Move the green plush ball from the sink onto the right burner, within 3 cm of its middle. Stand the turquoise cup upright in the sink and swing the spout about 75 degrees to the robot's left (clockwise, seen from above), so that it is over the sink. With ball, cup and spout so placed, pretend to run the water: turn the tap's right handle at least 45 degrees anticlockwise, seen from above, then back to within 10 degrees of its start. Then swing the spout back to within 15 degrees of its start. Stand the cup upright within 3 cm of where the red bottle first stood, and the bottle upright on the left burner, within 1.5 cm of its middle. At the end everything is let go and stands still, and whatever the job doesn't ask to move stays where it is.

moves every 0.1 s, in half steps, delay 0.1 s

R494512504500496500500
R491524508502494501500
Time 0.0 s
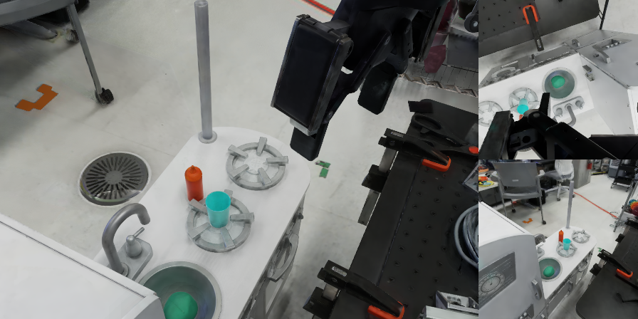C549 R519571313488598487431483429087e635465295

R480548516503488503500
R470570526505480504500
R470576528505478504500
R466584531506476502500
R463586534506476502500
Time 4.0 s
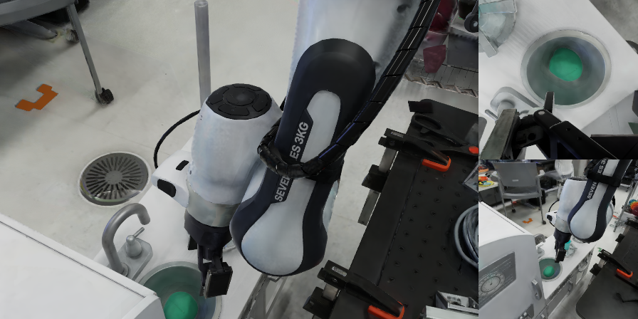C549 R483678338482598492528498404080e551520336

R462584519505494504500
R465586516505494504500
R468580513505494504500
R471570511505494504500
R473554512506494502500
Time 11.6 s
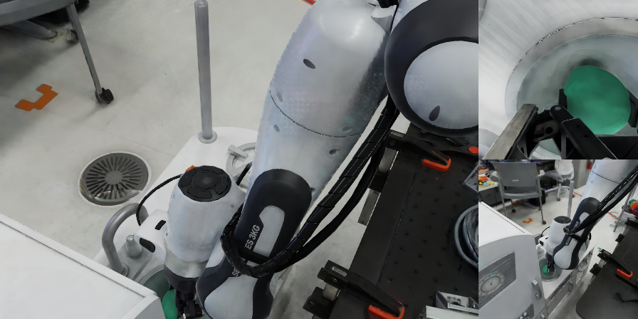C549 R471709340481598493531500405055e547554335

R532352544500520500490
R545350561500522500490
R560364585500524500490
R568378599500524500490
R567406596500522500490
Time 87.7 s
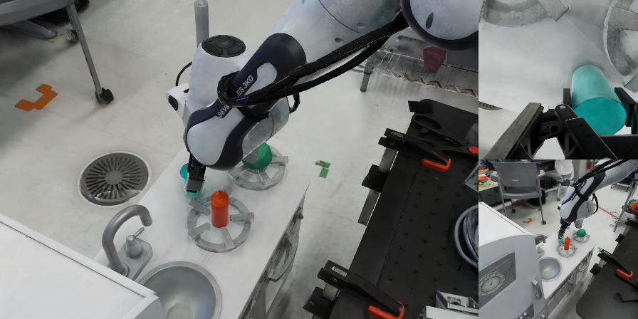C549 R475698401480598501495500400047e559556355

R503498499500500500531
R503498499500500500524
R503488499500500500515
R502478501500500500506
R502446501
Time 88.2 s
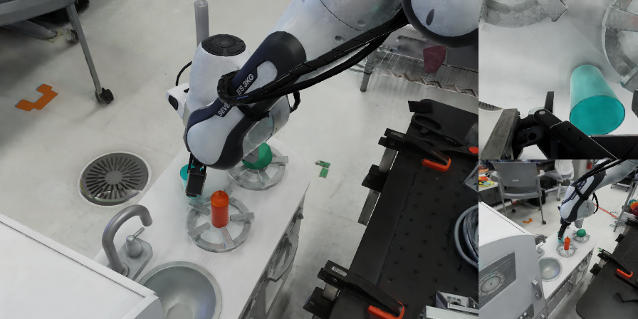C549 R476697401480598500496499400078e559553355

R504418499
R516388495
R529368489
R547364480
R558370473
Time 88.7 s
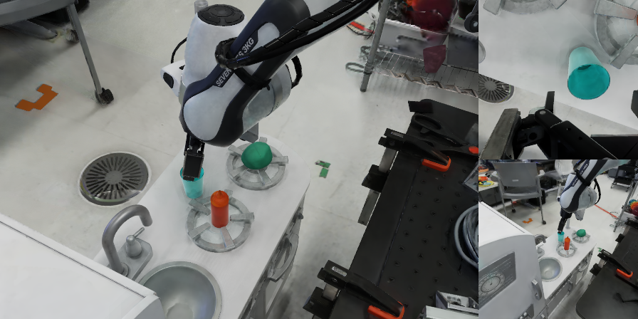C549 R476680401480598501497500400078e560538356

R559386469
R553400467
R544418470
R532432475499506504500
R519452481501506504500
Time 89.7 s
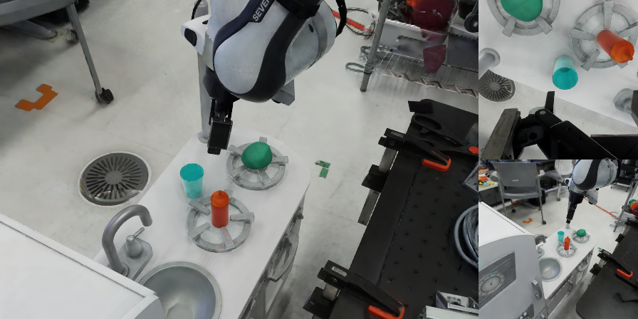C549 R489658395483599500498500400078e566511353

R484496505500506506500
R484496505500506506500
R484496505500506506500
R489498503499504504500
R493502502
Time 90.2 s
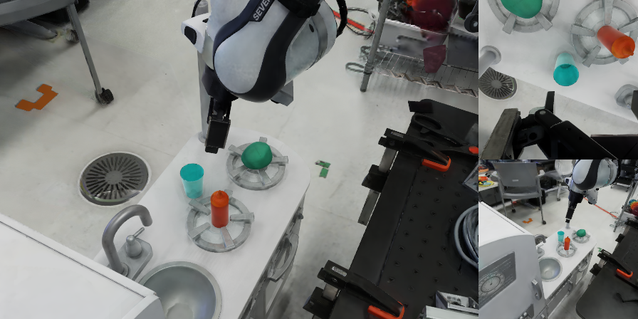C549 R487657395481598501496500400078e566511353

R495502503
R495504503
R495504503
R495504503
R497504503
R497504501
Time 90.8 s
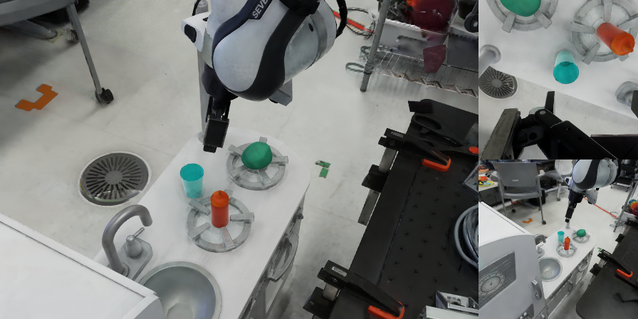C549 R487657395480598501495500400078e566511354

R497506501
R498506499
R500504500
hold
hold
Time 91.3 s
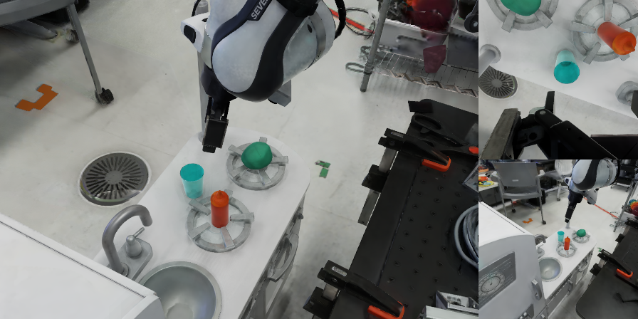C549 R487658395480598501495500400078e566512354

hold
hold
hold
hold
hold
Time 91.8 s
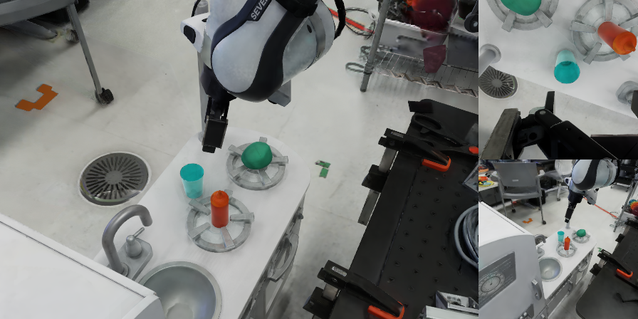C549 R487658395480598501495500400078e566512354

hold
hold
hold
hold
hold
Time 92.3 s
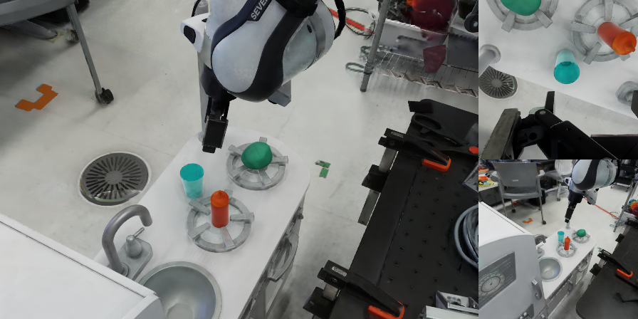C549 R487658395480598501495500400078e566512354

hold
hold
hold
hold
hold
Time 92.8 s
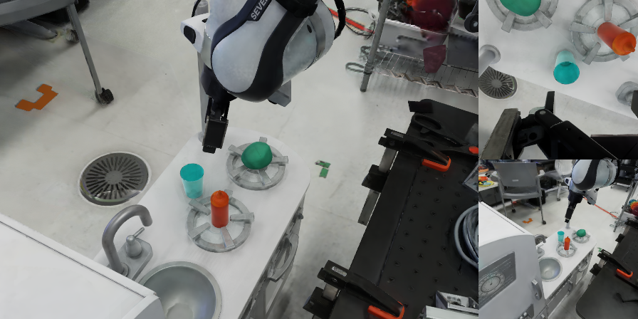C549 R487658395480598500495499400078e566512354

done
